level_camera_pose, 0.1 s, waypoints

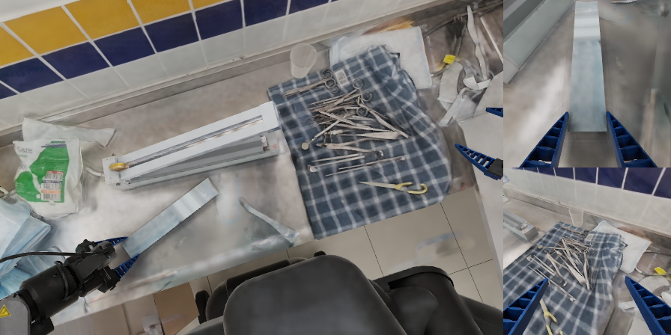R 460 669 205, -61 55 57, 68 -1 73, 101. L -301 856 -41, 56 71 44, 62 -1 -78, 49. Camera 892, 0 98 19, 100 0 0
R615667301439555557568499573101 L425714240556571544562499422049

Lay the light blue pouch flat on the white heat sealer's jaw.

L435701251560571537552500415038
